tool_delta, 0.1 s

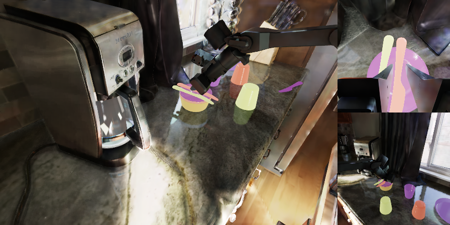R 103 338 602, -53 79 31, 50 -1 87, 23. Camera 420, 1 61 79, 100 -2 0

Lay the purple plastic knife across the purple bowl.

R500500500500500500501
